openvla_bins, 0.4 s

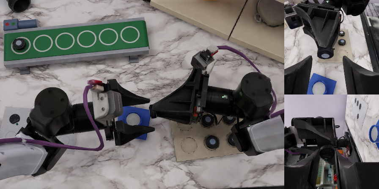R 36 26 759, -98 -17 6, 0 37 93, 29. L 10 41 755, 99 -13 10, 16 92 -36, 55. Camera 853, 1 -35 -94

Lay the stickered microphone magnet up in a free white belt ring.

128 128 128 128 128 128 53 130 127 128 129 127 129 167
